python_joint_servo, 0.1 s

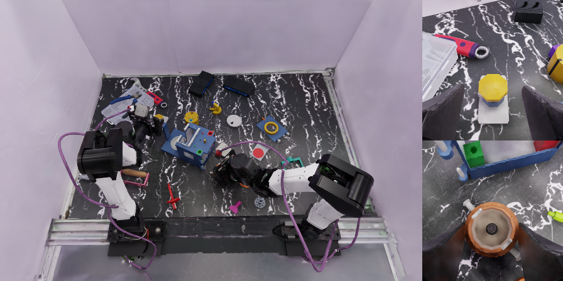R joints 57 90 29 28 7 6, 216 3 40, 55 63 -55, 75 -66 -2, 60. L joints 6 109 31 71 26 4, 441 276 82, 93 -34 -12, -35 -94 -1, 66. Camera -178 29 962, 50 1 -87, -1 -100 -1
right.servo_j([0.995, 1.565, 0.499, 0.489, 0.115, 0.099])
right.gripper.move(0.060)
left.servo_j([0.099, 1.900, 0.536, 1.232, 0.447, 0.075])
left.gripper.move(0.066)

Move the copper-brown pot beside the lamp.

right.servo_j([1.003, 1.593, 0.455, 0.604, 0.189, 0.130])
right.gripper.move(0.019)
